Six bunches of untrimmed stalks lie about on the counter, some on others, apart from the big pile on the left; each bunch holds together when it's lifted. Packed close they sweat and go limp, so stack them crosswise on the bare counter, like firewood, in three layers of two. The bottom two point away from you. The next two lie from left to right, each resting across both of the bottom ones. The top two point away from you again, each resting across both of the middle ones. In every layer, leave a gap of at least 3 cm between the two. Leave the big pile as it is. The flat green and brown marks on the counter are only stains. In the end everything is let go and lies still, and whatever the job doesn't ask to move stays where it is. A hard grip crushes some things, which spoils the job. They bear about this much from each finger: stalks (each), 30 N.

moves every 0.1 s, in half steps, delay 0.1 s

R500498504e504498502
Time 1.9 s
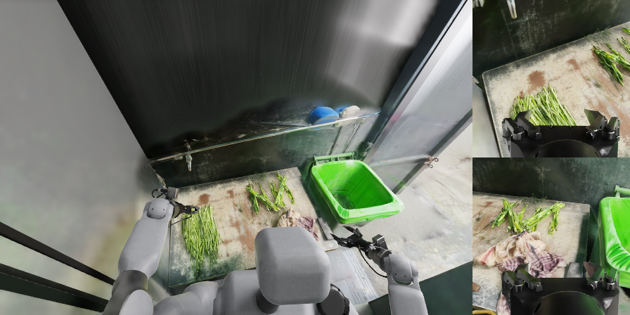C547 R623757355466559574591500542088e625727213 L434723375515584552597497475088e432627252

R504494517503500501500e511494510
R509486532504502502500e524490518
R513480549505504504500e534484530
R515474564507506503500e545478540
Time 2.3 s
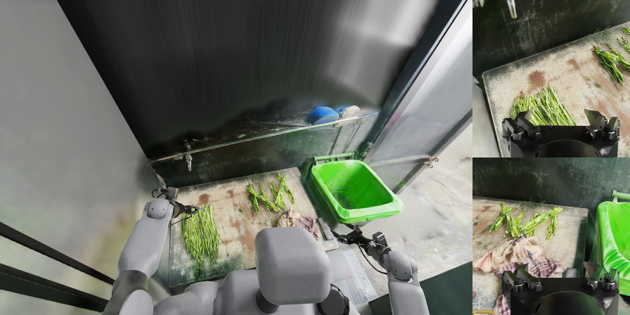C547 R624753361466556576591500541088e630724217 L434723375515584552597497475088e432627252

R518470579508506505500e551474550
R515466593509508506500e557470563
R515466605507510507500e559466576
R510468612505512508500e559462588
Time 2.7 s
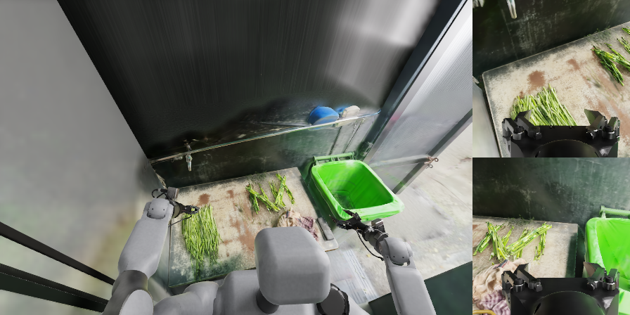C547 R627747378469550581593501536088e639720228 L434723375515584552597497475088e432627252

R510472622504514509500e557460599
R505480625500516512500e552460610
R498488630499518513500e544462619
R489500631494518513500e536462629
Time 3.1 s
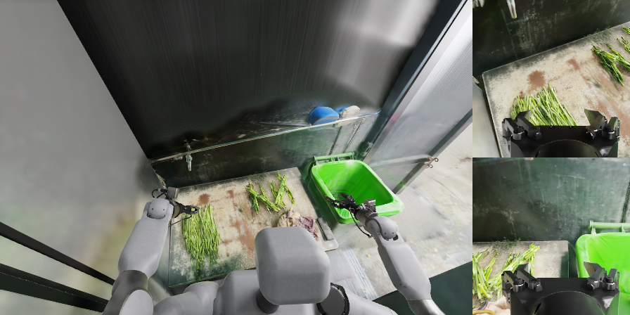C547 R627740407475545585597509524088e651711252 L434723375515584552597497475088e432627252

R480516627489520512500e526464636
R474528622486522511500e514468641
R460540611482522509500e501472642
R451554601478522510500e489476642
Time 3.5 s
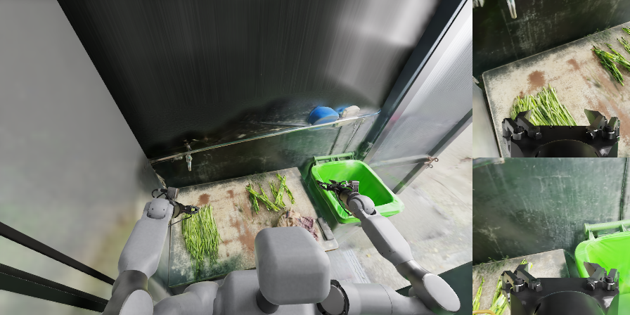C547 R622744429483551584598518509088e654705276 L434723375515584552597497475088e432627252

R436564586474520507500e477480641
R433574569472520504500e465484634
R422580553471518502500e456488628
R417586534468516502500e448492619
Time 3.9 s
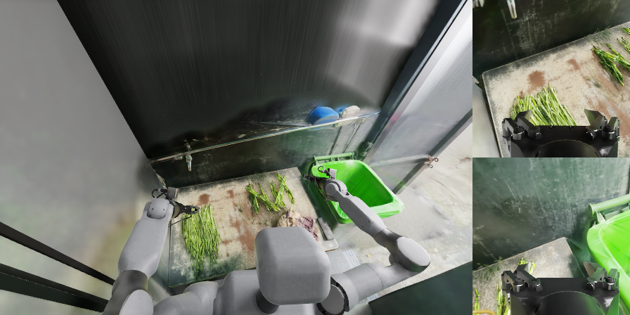C547 R606760447493568573596523488088e648701308 L434723375515584552597497475088e432627252

R415586516466514498500e443498611
R417580501466514496500e440500598
R417572489469512496500e439502587
R423564480472508494500e442504573
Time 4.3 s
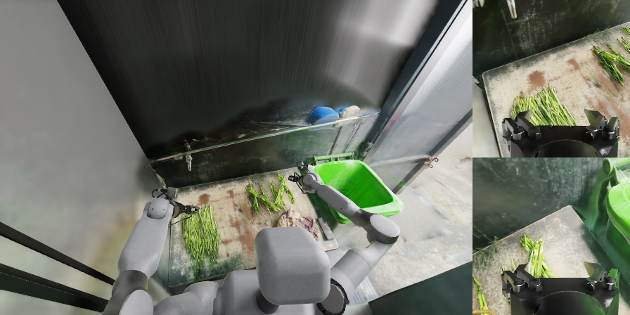C547 R588776447500583555595517474088e636700328 L434723375515584552597497475088e432627252

R433560474474506493500e446506561
R439548472478504495500e451506550
R453536475481504496500e460504538
R468526480486504497500e470504527
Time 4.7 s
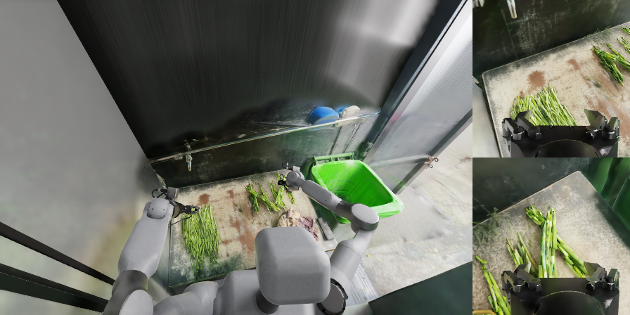C547 R575786441505591540594509468088e627701339 L434723375515584552597497475088e432627252

R482516488492502498500e484502515
R497508495e494502506
R502504499
hold
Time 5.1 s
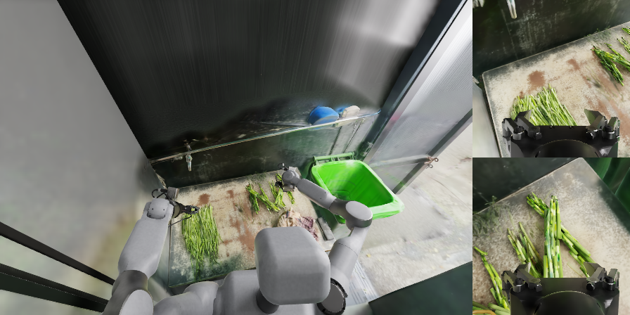C547 R573788440506593537594507467088e623701342 L434723375515584552597497475088e432627252

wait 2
R498510508500500500494
R498518516500500500494
R499522520500500500487
R502524518500500500487
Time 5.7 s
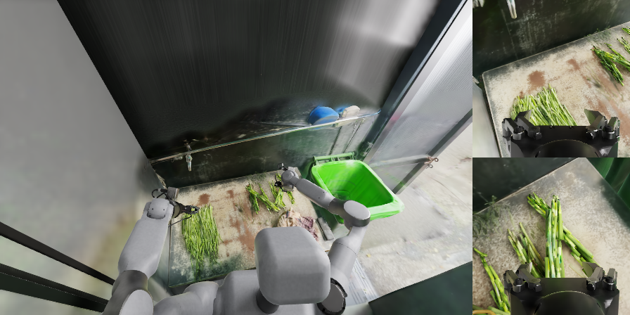C547 R572790442506593537594507467080e622703344 L434723375515584552597497475088e432627252

R503526515500500500487
R505522511499500498487e492520505
R504522509499500498487e492520505
R502526511500500500487
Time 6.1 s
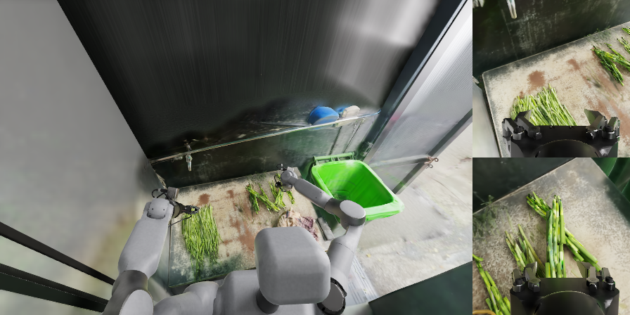C547 R573795445507593537594506467062e620705345 L434723375515584552597497475088e432627252

R501520509500500500488
R503522508500500500492
R502524511
R504524507
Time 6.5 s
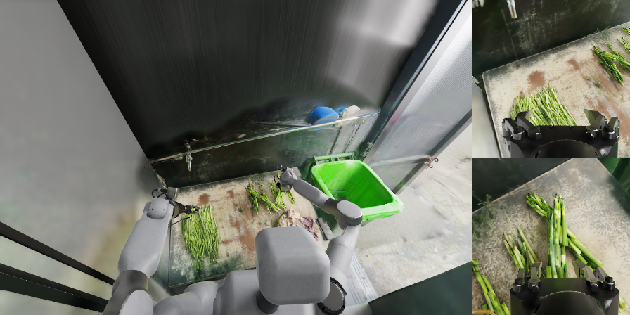C547 R573798447506593537594507467051e618707346 L434723375515584552597497475088e432627252

R503512505500500500494
R501502502500500500494
R500500500500500500487
R500500500500500500487
